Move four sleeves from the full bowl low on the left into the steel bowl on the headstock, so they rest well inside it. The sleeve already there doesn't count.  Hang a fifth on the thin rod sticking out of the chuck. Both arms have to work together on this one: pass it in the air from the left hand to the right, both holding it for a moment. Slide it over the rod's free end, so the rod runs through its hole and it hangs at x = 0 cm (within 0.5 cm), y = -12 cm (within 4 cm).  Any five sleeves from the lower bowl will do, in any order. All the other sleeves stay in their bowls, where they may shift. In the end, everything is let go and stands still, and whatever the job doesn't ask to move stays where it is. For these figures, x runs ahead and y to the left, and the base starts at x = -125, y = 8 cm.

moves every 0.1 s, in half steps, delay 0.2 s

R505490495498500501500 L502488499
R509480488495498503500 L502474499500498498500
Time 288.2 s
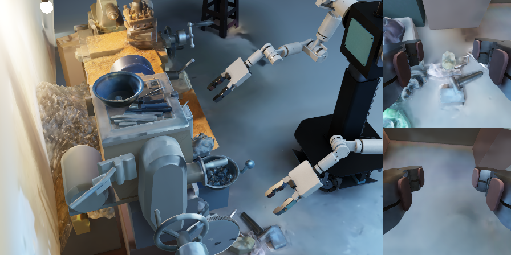C543 R539956823428567484475496597101e695897871 L607975618430569483477501597102e767900651 E500521

R512478486e502494540 L502470499
R512478486495500503500e496490548 L502470500502496500500
R511476490497498503500 L502470500
R511480490497498503500 L502470499500498498500
R510478486495498503500e501492535 L502470499
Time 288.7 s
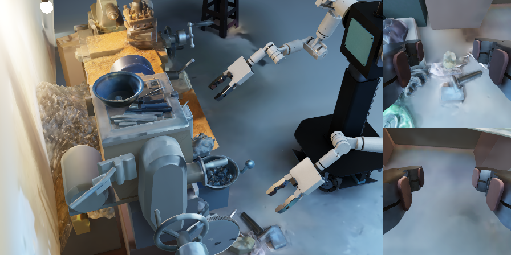C543 R541951821426565482474498597101e695896877 L609970617431570481475501597102e766900651 E500521

R511480488495500503500e495488544 L500470500500498500500
R508478494497498503500 L502472499500496500500
R509478490495498503500 L502470499
R509476488 L502470500502498499500
R512478487495498503500e506496518 L502470499502496499500
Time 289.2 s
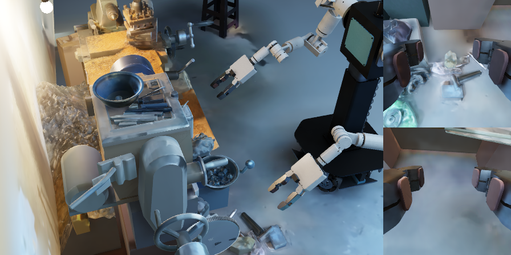C543 R544946818425562478472500596101e696894884 L611963617433571480473502596102e765900651 E500521

R510476484495498505500e507494522 L500468498
R510478492 L502470500500498500500
R511476488495498503500 L502468500500496498500
R509478488495498503500 L500472500
R510480492496500501500 L500470500
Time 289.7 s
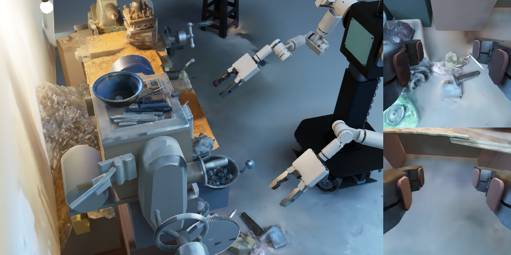C543 R548939814423559474469501595101e699892888 L613956617435573478470501595102e763899652 E500521

R509476488493500502500 L502470499502498501500
R511474488495500503500 L502468499502496499500
R511476488495498503500 L504468499
R510474486495498503500 L502468499500496500500
R511476490495500503500 L505468497
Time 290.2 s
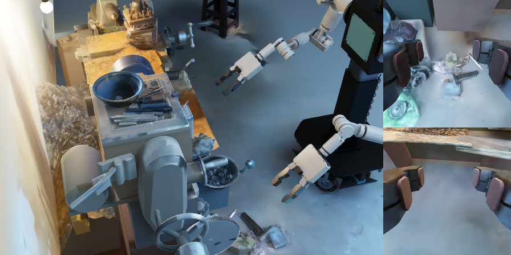C543 R550934811422556471467503594101e704887888 L613949616436573478468501595102e762893653 E500521

R511476488495500503500 L504470501502498499500
R511478490496500501500 L504472499
R509478490495500503500 L502472499501498498500
R509476490495500503500 L502470499501496498500e492472514
R511478488496498501500 L502468501
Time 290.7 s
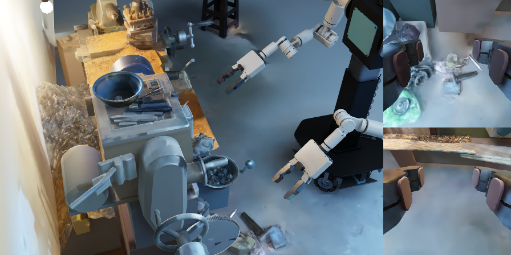C543 R553928808421552468465505594101e710879887 L615942616437575477466501594102e762884655 E500521

R511474488495498503500 L502466501502496501500
R511474490495500503500 L502468499
R511476488493500502500 L502468499501498498500
R509476488495500503500 L504468499501496498500
R508480492496500501500 L502470499
